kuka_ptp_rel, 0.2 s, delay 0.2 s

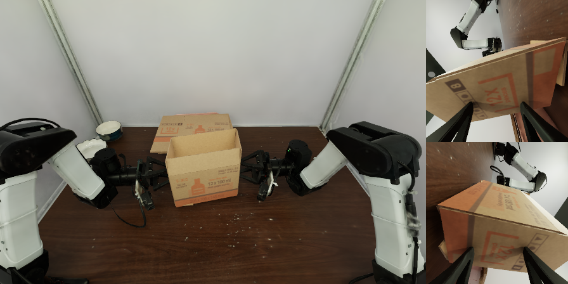R joints 22 126 49 75 -70 -104, 333 -96 102, -3 100 -2, -23 1 97, 75. L joints -19 116 31 83 63 108, 299 136 109, 14 -99 -1, 26 5 -97, 74. Camera -113 -14 582, 77 2 -64, 2 -100 0

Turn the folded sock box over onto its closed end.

R: PTP_REL {A1 -1.94, A2 0.11, A3 -0.76, A4 0.34, A5 -1.75, A6 -0.48}
R: GRIP(75.0)
L: PTP_REL {A1 2.23, A2 -0.16, A3 -1.16, A4 0.02, A5 2.24, A6 0.86}
L: GRIP(74.9)
